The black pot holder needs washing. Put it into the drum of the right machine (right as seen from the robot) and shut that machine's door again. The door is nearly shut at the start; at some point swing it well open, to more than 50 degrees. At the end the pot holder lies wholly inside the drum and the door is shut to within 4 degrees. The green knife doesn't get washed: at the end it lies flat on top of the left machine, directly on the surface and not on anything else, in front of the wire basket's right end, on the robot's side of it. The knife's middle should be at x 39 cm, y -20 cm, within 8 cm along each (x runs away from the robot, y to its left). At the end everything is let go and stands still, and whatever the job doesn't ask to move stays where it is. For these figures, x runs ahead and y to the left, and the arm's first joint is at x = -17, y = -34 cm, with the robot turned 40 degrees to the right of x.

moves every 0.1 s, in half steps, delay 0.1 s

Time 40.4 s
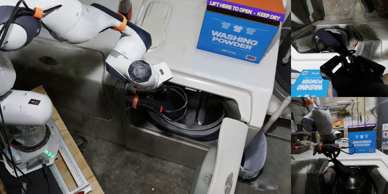C561 R508771403516591537408501538013e416631375

R550580486522524504490
R550582492525524502490
R549584499527522503490
R549586505527522501490
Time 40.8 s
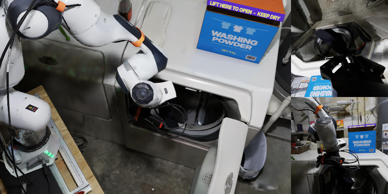C561 R514783399521588544414495551013e426640388

R550586507528520499490
R541562510522514499490
R539562516522512497490
R540560525525510496490
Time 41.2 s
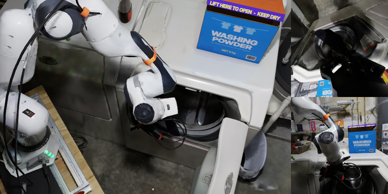C561 R519797397525583550420488559013e437652395

R542566530527512495490
R536552525523508495490
R536558524523506495490
R539560529525506494490
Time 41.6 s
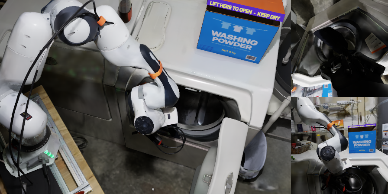C561 R522808399529577557424483563013e445662397

R541566534528508493490
R535550527524506494490
R535554532524506494490
R538554537524504494490
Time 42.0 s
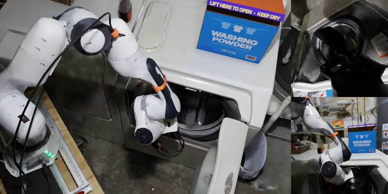C561 R526820402534570563427477565013e453674398

R541560546526506492490
R535546538522502493490
R534546546520502492490
R535546555517500493490
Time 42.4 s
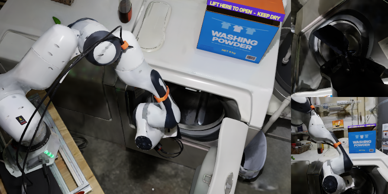C561 R529830406537563568430471565013e458685397

R540548567520500492490
R532534558515498493490
R532534565515496495490
R533532569515496495490
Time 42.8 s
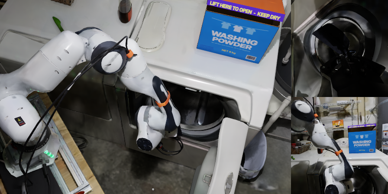C561 R531840413539558571430468564013e461695396

R537532581515496495490
R533522567512498496490
R532524571512498496490
R533526575511498498490
